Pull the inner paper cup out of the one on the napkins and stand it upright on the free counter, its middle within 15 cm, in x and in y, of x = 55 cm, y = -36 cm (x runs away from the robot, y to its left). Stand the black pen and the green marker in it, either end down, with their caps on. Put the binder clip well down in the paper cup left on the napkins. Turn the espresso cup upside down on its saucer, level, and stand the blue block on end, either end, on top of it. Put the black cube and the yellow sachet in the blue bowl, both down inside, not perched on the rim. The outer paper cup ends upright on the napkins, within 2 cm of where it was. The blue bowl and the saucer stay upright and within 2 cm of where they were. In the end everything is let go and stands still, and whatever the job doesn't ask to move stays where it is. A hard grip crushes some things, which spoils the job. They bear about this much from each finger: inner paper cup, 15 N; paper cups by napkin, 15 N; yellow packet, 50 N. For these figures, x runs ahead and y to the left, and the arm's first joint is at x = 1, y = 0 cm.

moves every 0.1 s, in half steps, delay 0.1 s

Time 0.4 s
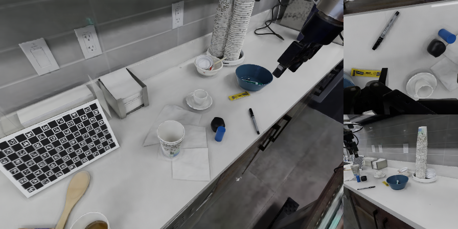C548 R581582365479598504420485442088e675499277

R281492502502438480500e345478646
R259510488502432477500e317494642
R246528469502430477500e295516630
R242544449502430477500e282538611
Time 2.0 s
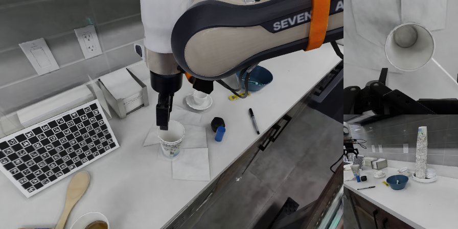C548 R499601335499600499487499401088e614513304

R496494507
R496498504
hold
hold
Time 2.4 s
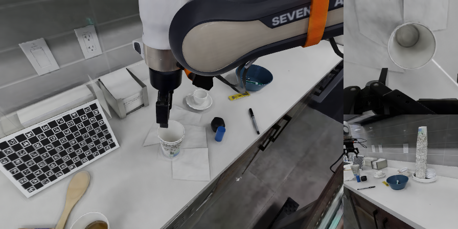C548 R498599336500600499488499401088e614513304

hold
hold
hold
hold
R510522501500500500460
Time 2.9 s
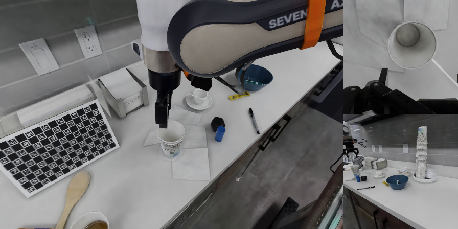C548 R498600336500600500489500401088e613514304

R517546502500500500460
R521570503500500500460
R523586504501500501466
R519590503500500503483
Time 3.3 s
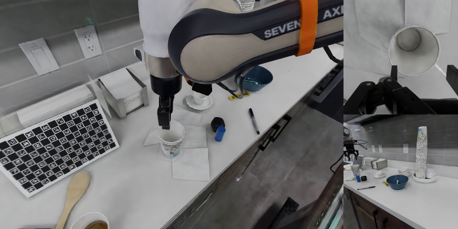C548 R500605336502600499488500401061e613514304

R513588501502500504492
R508574500
R506562500
R504550498
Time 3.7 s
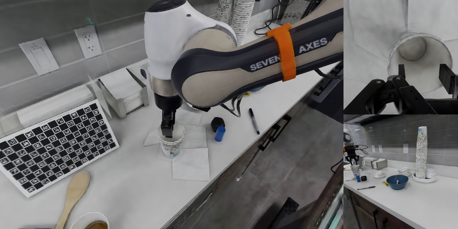C548 R501618337502600500488500401049e611516305

R504542498
R504536498
R503532500
R503532500
